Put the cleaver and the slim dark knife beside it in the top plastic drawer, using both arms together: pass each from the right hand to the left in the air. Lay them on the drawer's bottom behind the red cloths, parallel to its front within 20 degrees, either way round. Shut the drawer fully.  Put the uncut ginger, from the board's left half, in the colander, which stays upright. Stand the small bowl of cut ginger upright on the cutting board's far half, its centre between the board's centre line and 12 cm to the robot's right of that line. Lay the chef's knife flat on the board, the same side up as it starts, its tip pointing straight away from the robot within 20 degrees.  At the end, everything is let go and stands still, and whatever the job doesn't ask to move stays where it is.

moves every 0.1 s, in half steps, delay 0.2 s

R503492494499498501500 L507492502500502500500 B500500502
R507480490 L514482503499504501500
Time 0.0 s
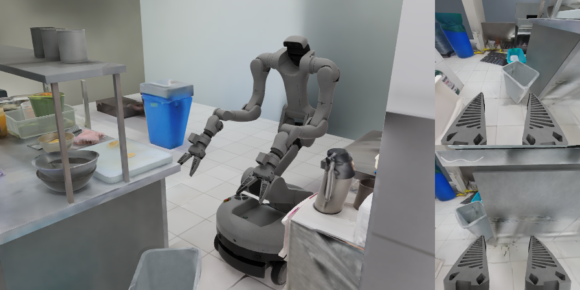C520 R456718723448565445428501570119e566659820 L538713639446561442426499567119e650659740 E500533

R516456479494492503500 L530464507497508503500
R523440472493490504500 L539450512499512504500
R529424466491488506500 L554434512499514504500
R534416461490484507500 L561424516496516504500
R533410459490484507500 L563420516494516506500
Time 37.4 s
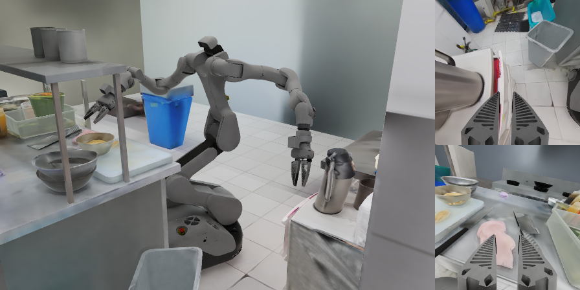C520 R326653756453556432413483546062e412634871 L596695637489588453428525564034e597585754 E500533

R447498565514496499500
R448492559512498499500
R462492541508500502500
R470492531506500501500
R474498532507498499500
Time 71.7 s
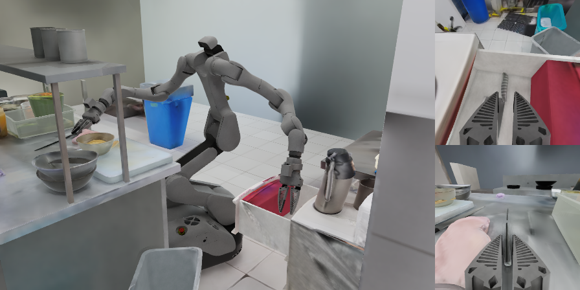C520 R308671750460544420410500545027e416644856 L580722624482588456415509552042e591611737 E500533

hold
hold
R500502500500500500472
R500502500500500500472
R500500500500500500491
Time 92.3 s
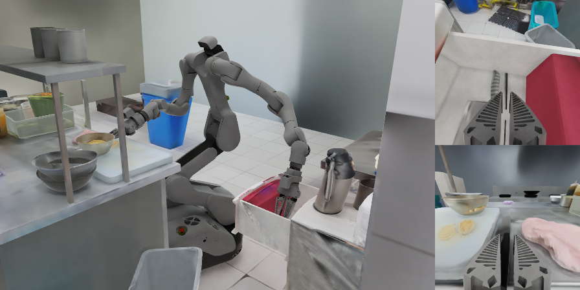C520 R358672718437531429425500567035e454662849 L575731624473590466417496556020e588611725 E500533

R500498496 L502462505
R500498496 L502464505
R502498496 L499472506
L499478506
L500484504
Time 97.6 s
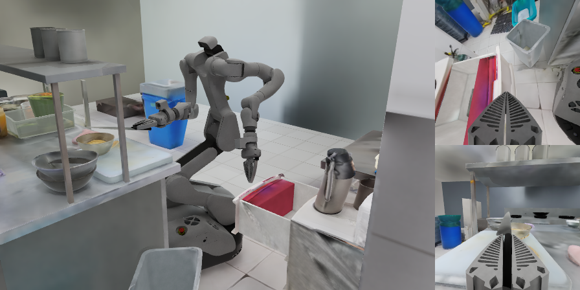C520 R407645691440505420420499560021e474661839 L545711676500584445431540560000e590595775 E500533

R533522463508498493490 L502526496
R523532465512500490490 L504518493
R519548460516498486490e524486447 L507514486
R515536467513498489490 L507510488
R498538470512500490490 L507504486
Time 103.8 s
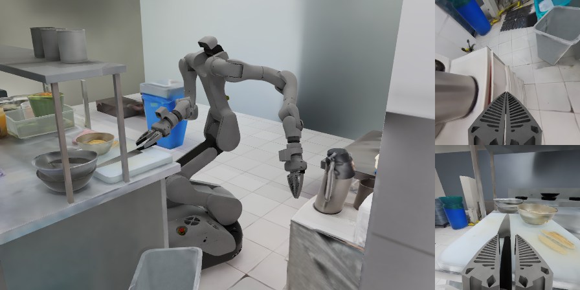C520 R413658675444531423419499558042e474657819 L591705632500583444431540560000e597589750 E500533

R523456521 L490482515
R517466518 L495492509
R516470517 L500498504
R516474513
R515480510 L498500504
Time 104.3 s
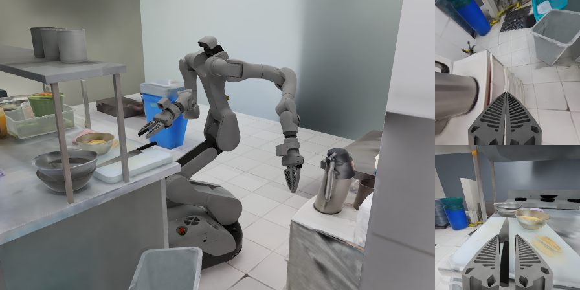C520 R415648680444530423419499558042e476657818 L589702634500583445431540560000e597586753 E500533

R513484509
R510490507
R509492505 Le499510506
R509494505e517496498 Le498510508
R509494505e517496498
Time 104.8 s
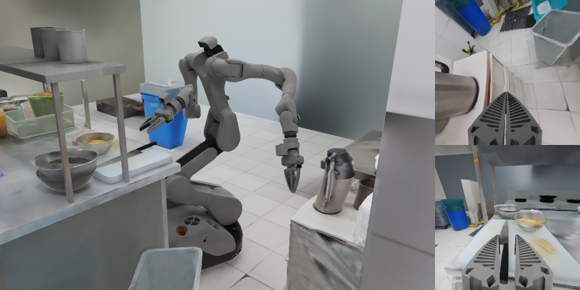C520 R417644682444531423419499558042e477656817 L589702635500584445431540560000e597586754 E500533

R512496504
R509494505
R506494506
R505498503
R505502503
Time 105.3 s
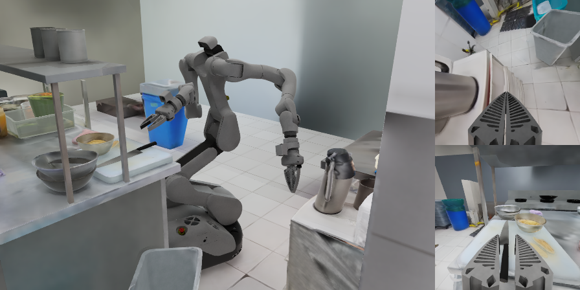C520 R418641683445531422418500558042e479656817 L589702635500583445431540560000e597587754 E500533

R504502502
R504502502
R504504502
R504502502
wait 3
L500500500500502500540
L500500500500502500540
L503500499500500500527
L504500502500500500505
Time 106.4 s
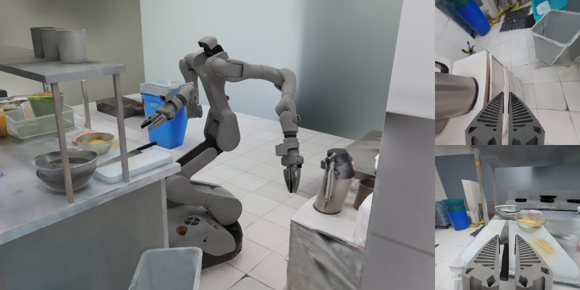C520 R418642684445531422418500558042e480656817 L589702635500583445431540561035e597587754 E500533

hold
hold
hold
hold
hold
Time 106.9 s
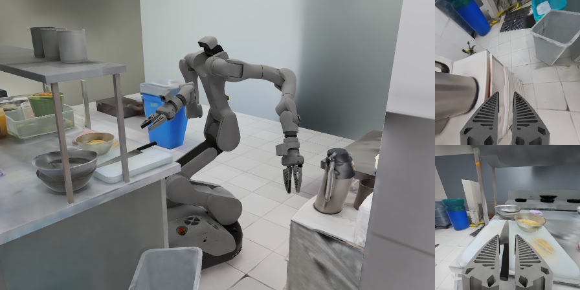C520 R418642684445531422418500558042e480656817 L589702635500583445431540561039e597587754 E500533

hold
hold
hold
hold
hold
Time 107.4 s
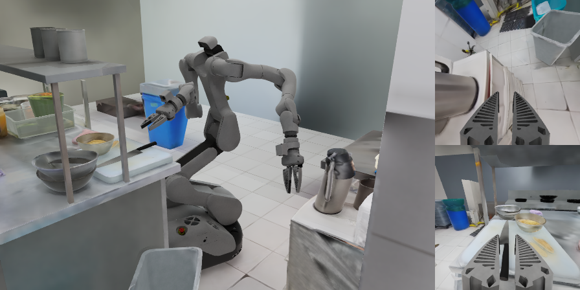C520 R418642684445531422418500558042e480656817 L589702635500583445431540561039e597587754 E500533

hold
hold
hold
hold
hold
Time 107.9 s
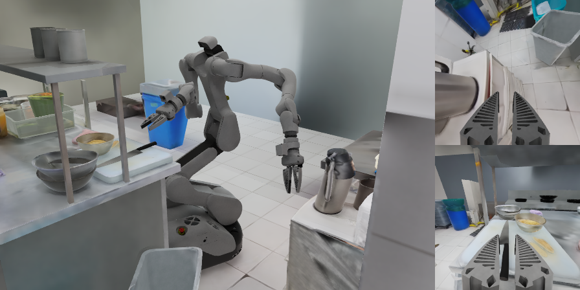C520 R418642684445531422418500558042e480656817 L589702635500583445431540561039e597587754 E500533

done
